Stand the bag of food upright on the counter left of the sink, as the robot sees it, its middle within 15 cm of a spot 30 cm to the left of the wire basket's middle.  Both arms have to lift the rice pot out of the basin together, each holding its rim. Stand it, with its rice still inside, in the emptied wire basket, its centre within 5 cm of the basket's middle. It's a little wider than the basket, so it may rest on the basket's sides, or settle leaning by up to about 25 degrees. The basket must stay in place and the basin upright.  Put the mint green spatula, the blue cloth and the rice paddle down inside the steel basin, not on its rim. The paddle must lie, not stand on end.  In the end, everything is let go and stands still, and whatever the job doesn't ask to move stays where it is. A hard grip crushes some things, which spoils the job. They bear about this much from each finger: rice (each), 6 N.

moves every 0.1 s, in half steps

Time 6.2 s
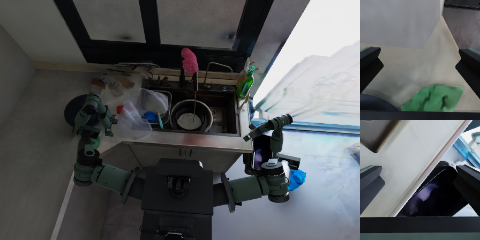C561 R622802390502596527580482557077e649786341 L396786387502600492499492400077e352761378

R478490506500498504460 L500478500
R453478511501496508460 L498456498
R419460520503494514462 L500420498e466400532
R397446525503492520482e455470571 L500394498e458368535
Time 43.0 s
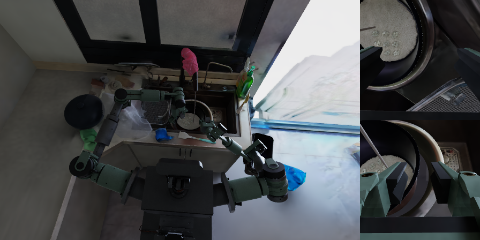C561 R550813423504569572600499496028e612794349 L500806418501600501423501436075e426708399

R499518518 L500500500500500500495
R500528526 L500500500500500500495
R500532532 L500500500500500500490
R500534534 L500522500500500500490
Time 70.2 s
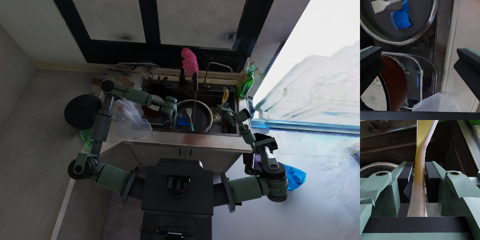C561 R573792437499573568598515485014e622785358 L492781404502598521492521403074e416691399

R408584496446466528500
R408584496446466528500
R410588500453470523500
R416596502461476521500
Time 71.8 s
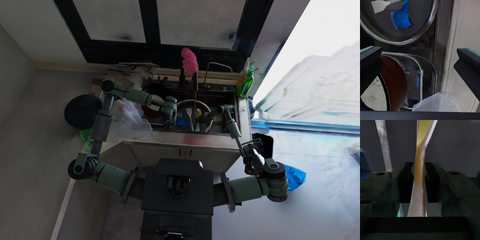C561 R539855440463591520593537502014e604790355 L492781404502598521492521403074e416691399

hold
hold
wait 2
R500500500500498500533
R500500500500498500533
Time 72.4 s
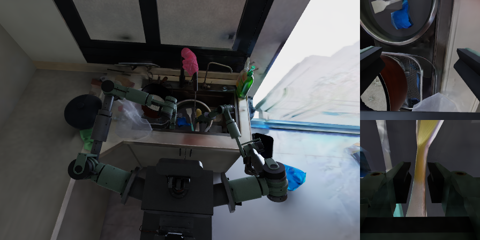C561 R539855440463591520593537503029e604790355 L492781404502598521492521403074e416691399

R500500500500500500526
R500500500500500500507
hold
hold
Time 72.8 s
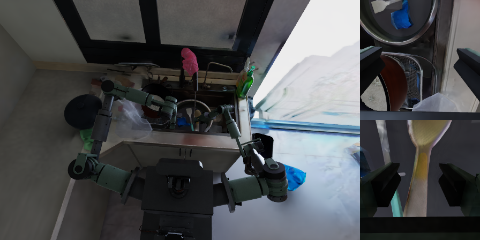C561 R539855440463591520593537503045e605790355 L492781404502598521492521403074e416691399

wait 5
R504476500
R508452497
R516426497
R522410494
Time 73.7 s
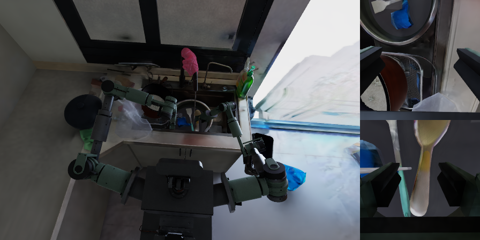C561 R541844438463591519593537503045e607789356 L492781404502598521492521403074e416691399

R527400490500502498500
R533398482502502496500
R542396471504502494500
R549394461503502492500
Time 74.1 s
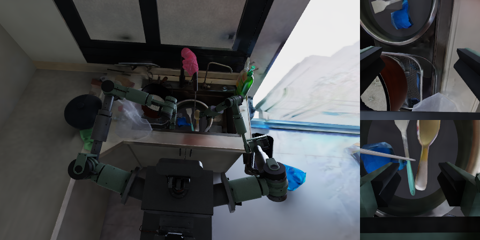C561 R549822433467592521594534502045e611785360 L492781404502598521492521403074e416691399

R553394456505504490500
R555394454505504490500
R547408459503502492500
R540420467504502494500e498476522
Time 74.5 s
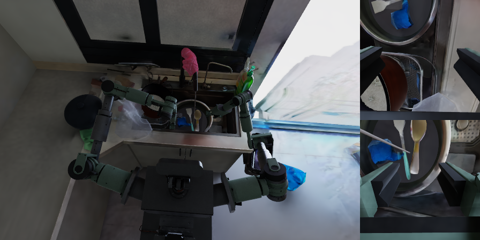C561 R559801424473593524596528500045e615780365 L492781404502598521492521403074e416691399

R528444476504502494500e493482517
R519462485
R510482493
R502494500
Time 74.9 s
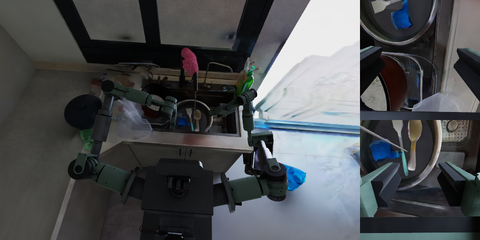C561 R562794421475593525597526500045e615777367 L492781404502598521492521403074e416691399

hold
hold
hold
hold
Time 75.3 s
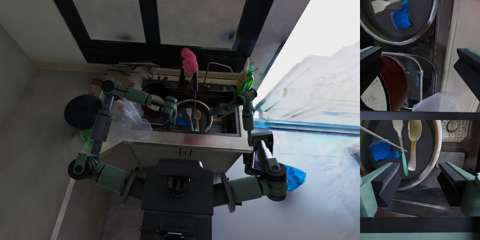C561 R562794421475593525597526500045e615777367 L492781404502598521492521403074e416691399

hold
hold
hold
hold
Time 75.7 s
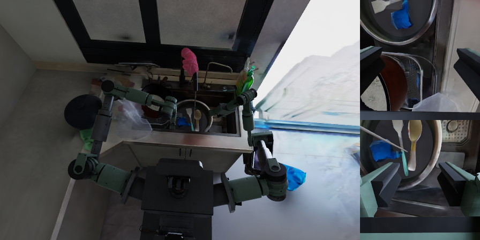C561 R562794421475593525597526500045e615777367 L492781404502598521492521403074e416691399

hold
hold
hold
hold
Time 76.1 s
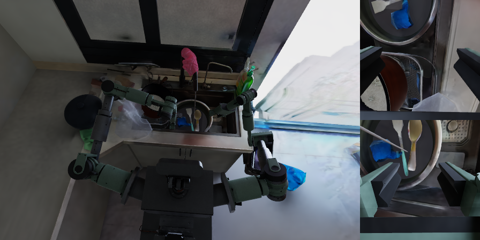C561 R562794421475593525597526500045e615777367 L492781404502598521492521403074e416691399

done
